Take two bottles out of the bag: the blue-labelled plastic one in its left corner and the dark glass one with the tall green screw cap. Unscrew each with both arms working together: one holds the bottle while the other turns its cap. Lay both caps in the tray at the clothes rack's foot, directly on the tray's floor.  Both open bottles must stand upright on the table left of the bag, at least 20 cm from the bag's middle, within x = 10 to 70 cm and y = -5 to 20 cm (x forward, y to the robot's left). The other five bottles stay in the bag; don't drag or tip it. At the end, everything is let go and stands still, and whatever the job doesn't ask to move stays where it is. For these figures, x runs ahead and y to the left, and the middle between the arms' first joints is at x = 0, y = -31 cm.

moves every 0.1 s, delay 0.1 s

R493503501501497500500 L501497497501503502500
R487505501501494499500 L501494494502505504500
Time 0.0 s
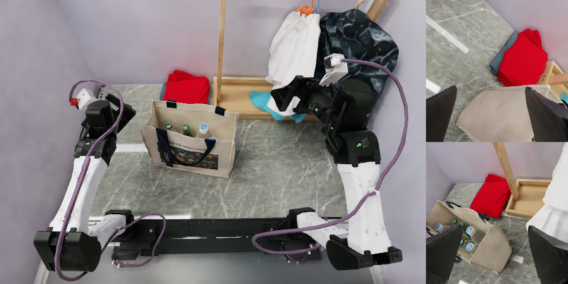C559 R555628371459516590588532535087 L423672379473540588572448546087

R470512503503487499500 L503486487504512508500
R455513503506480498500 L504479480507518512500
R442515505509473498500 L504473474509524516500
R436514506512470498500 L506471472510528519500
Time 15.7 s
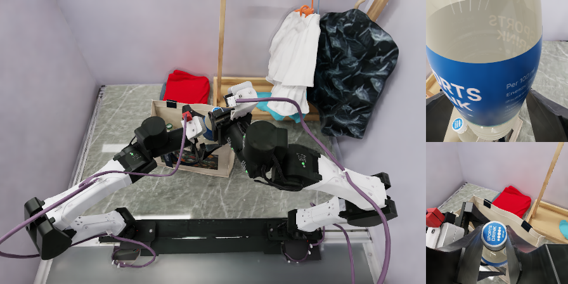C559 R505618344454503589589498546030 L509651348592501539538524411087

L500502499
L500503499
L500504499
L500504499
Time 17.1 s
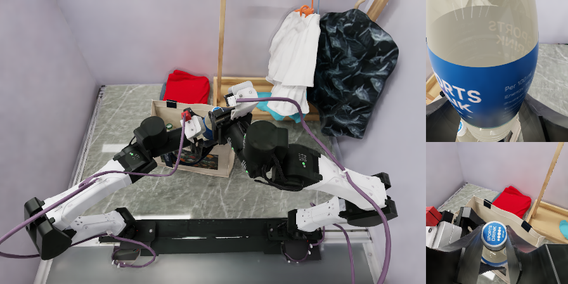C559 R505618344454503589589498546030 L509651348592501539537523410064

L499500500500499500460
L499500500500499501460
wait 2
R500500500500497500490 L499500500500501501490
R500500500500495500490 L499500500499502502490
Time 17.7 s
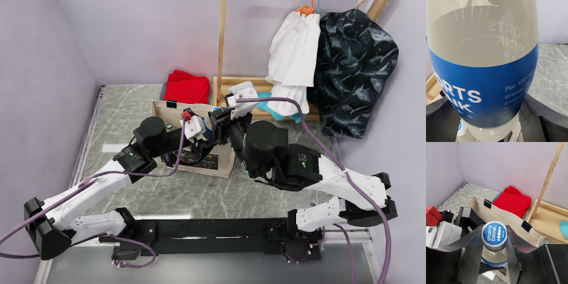C559 R505618343454503589589498546030 L509651348592501539538523410064

R499499500500486500490 L498501498498505504490
R498499498500478499490 L496501498497508506490
R498499498500470500490 L495502497495511508490
R497500496501466499490 L495503495494513509490
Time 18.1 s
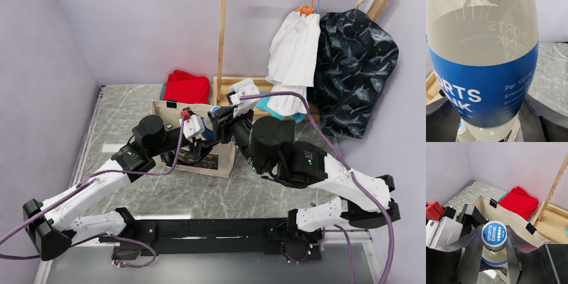C559 R504617344441504580580499559030 L507650347593504535534522408064

R497502494501464499490 L496505494493515509490
R496502492502463498490 L496506492493515509490
R494502490502462498490 L495506491493516509490
R494501489503460499490 L495505490492516508490
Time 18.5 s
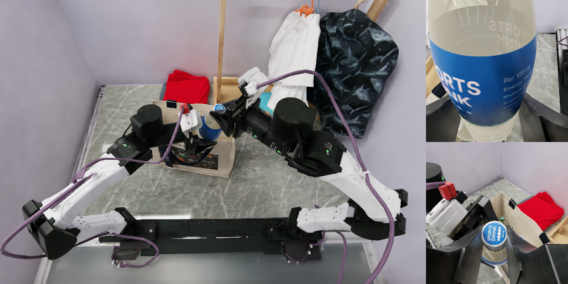C559 R505618344419506558558501581030 L506651346596513525522517404064

R493499487504459500490 L495504489492517507490
R493497486505458500490 L496503488492518506490
R492497486505459500490 L495503488492517506490
R492495488504459501490 L494503489492516505490
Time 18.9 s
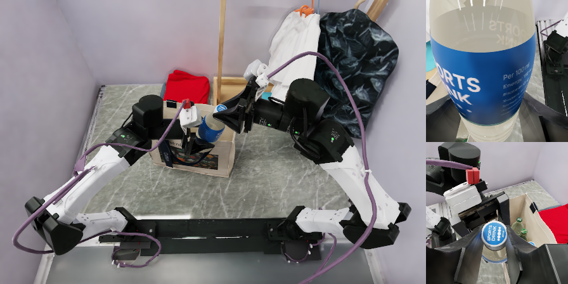C559 R506618343404506529529501596030 L505652343598519510508509401064

R493493488504462501490 L495503490493514504490
R494494488503465501490 L496504489493514503490
R491511490497470496490 L500492490498513498490
R491526499491477491490 L502476490503513493490
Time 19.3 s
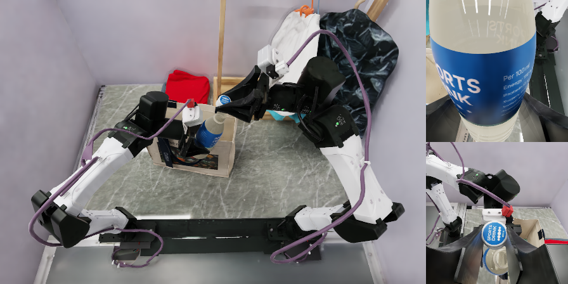C559 R507605338400495500501486599030 L502662342595532500503493400064

R492530507488485490490 L503466492508512489490
R494528509486490489490 L504465493509511488490
R495530510485493489490 L505466495509510488490
R495533512484496489490 L504468496509509489490
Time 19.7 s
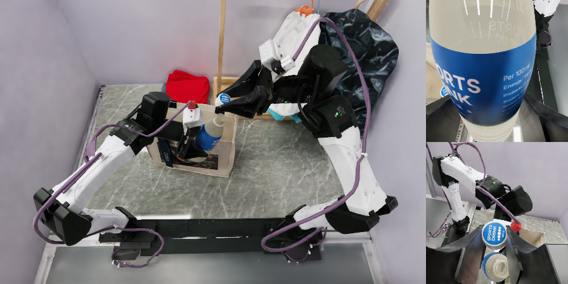C559 R507601336401495488490481598030 L502662341595532497500492400064

R493539515482497488490 L505468496509509489490
R492542518482498488490 L505468496509509489490
R492541518482499489490 L505468496509509489490
R492541519483499489490 L505468496508508489490
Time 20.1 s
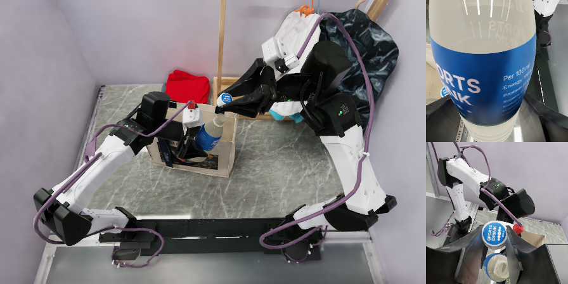C559 R507600335401495487488481597030 L502662341595532497499492400064

R492541519483499489490 L505469496508508490490
R492539518483499489490 L505473497507507491490
R493534513485500491490 L504481497506506493490
R497523505489500493490 L502492497503504496490
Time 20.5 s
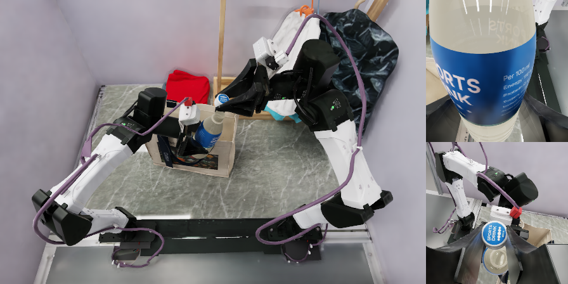C559 R505608341401501487487492599030 L503654340597524493493500400064

R501510497495500497490
R503499494 L500504499
R503495495 L499505501
R502495496 L499505501
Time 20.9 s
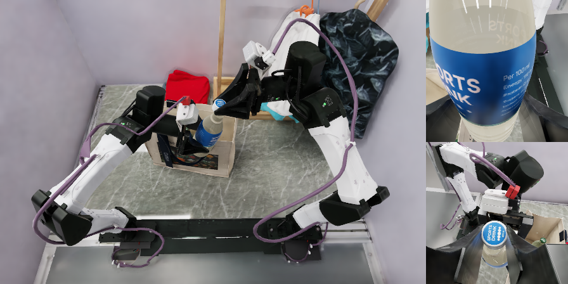C559 R505612341401504486486499599030 L503653340597522491491501400064

R502495496 L499505501
R502495496 L499505501
R502495497 L499505501
R501497499 L499505501
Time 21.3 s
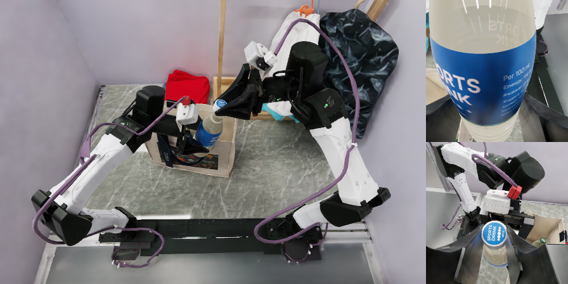C559 R505611340401503486486498599030 L503653340597522491491501400064

L499505501
R499500502 L499505501
R499500502 L500505500
R499500502 L500505500
R499500502 L500505500
R499500502 L500504500
